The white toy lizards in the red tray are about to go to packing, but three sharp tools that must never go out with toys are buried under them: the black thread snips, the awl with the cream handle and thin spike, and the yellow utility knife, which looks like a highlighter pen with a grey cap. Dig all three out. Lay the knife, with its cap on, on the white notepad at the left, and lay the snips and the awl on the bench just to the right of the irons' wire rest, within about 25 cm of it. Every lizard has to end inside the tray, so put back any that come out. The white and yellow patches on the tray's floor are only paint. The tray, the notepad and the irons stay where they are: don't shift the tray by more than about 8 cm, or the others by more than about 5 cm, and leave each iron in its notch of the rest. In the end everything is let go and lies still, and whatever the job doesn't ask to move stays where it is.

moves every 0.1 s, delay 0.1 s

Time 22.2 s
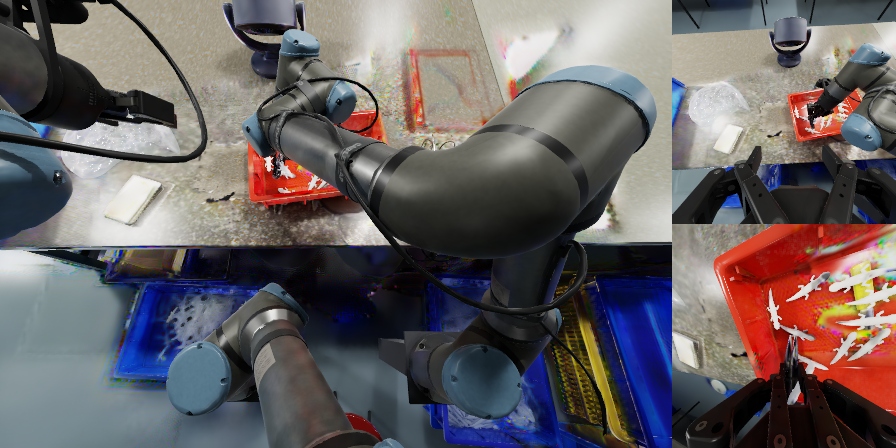C569 R458665362470593479595528490022 L425586328502587550600501495088

R500513503507501501490
R500513502507501502490
R500514503508500502490
R500517503510500503490
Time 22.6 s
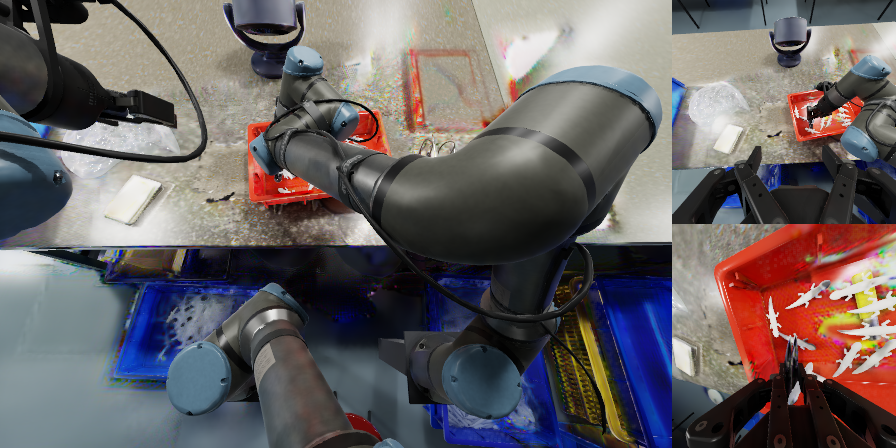C569 R458670363468594489595531492022 L425586328502587550600501495088

R500513503508500502490
R500507502512500502490
R500502503516499502490
R501500503521498503490
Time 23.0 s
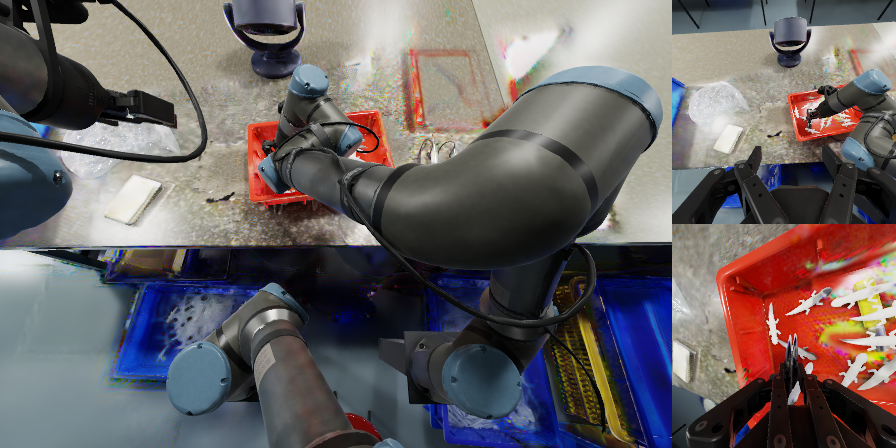C569 R458674365465593503593536497022 L425586328502587550600501495088

R501500504521498503490
R500500503521498504490
R500500503521498503490
R500500504521498504490
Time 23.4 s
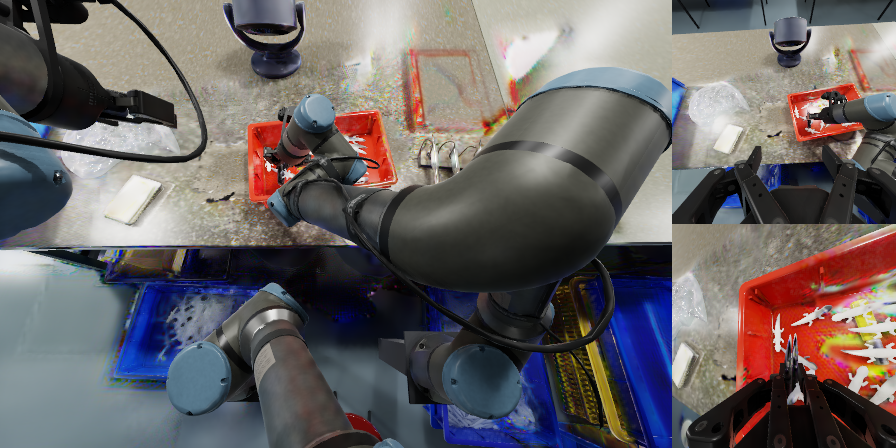C569 R458674366460588526592539509022 L425586328502587550600501495088

R500500504521498503490
R500501503521499503490
R501503502521499503490
R501503503521498503490
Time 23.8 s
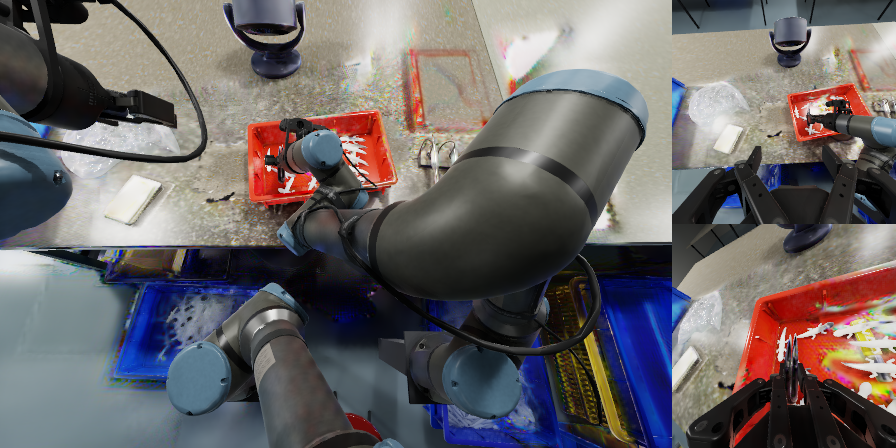C569 R458673368456576548590539522022 L425586328502587550600501495088

R501503503521498503490
R498500507513499501490
R496499509505500500490
R493496513
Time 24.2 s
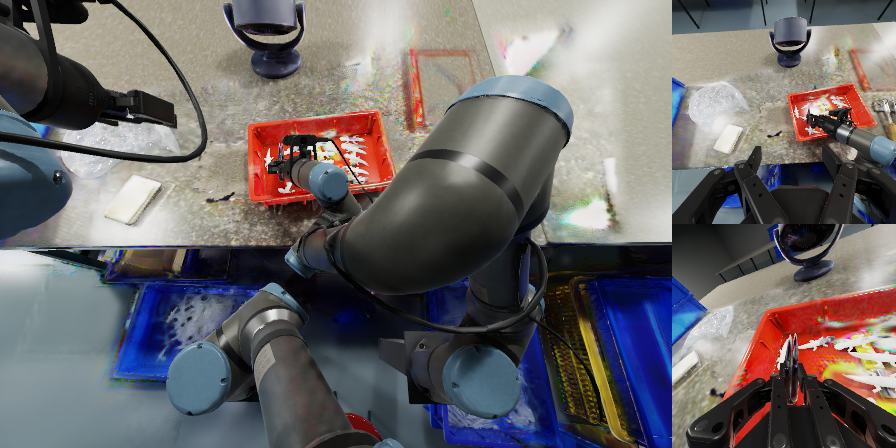C569 R458673369452562562588536531022 L425586328502587550600501495088

R493495513
R495496512
R497494508498501499490
R499490504497502498490
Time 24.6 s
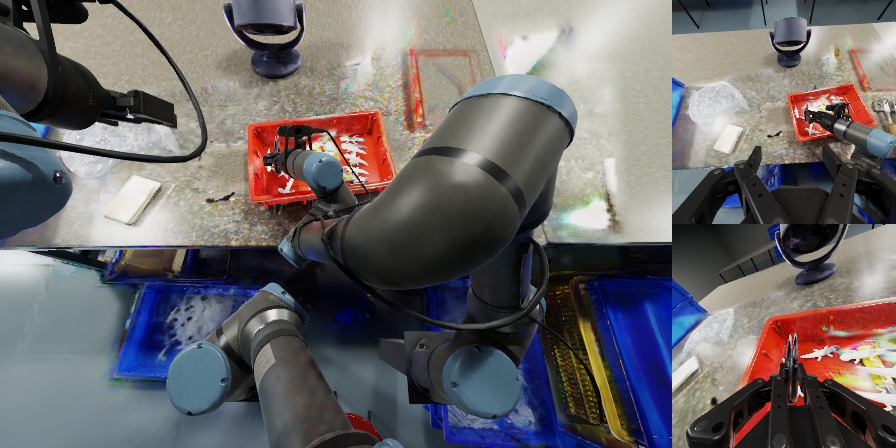C569 R455670374452562562588536531022 L425586328502587550600501495088

R499485502496502497490
R500484502496502497490
R499489501497502498490
R499489502497502498490
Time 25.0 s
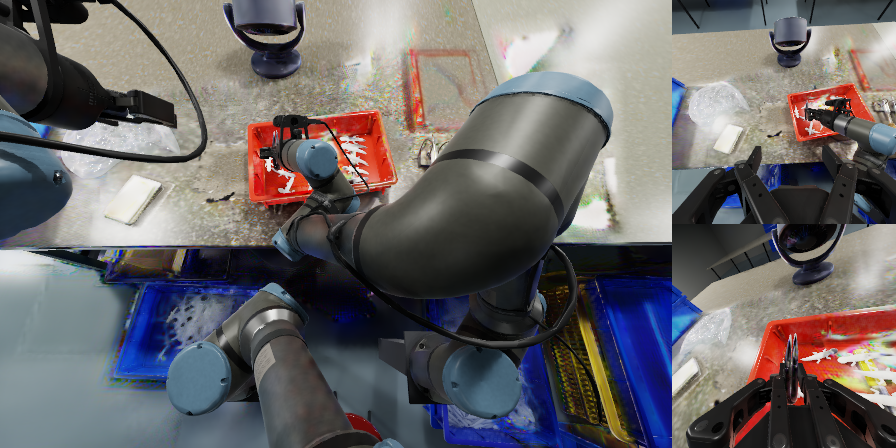C569 R455665375456567560590534528022 L425586328502587550600501495088

R499488502497502497490
R499483502496502497490
R499483502496503497490
R499488501497502498490
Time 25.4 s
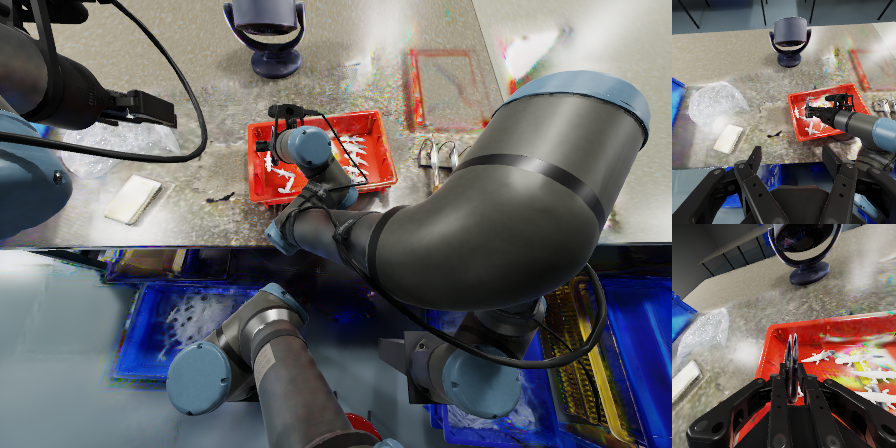C569 R455661375460571558592533524022 L425586328502587550600501495088

R499495501
hold
hold
hold
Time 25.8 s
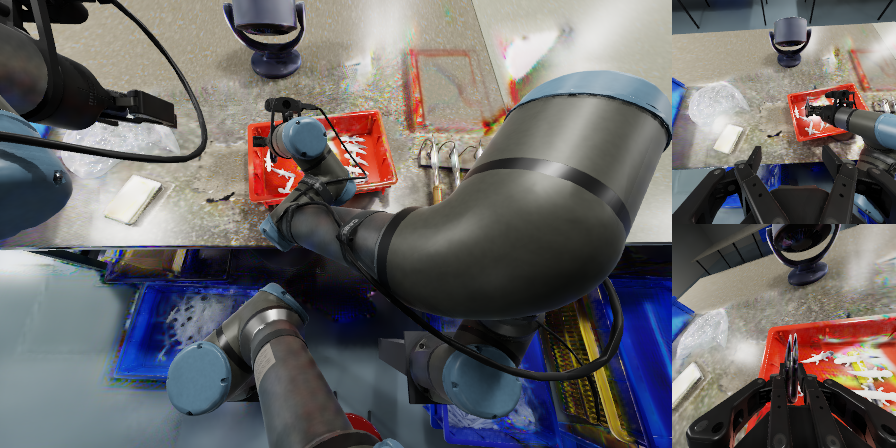C569 R454658376461572558592532522022 L425586328502587550600501495088

hold
R504501504500502500490
R516502514498505500490
R535503529495510499490
R556505543492514499490
R576505553489519498490
R596505559487524499490
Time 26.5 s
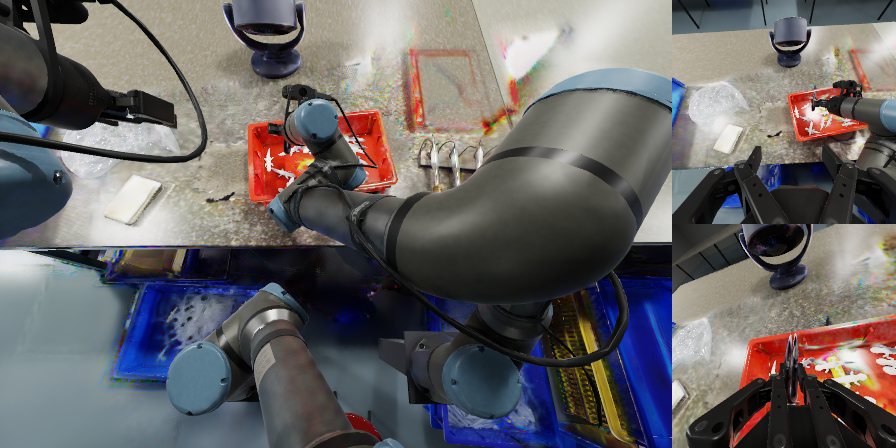C569 R468659387469576557594532508022 L425586328502587550600501495088

R614503560486528499490
R633502555485531500490
R648499547483533501490
R598499526489522502490
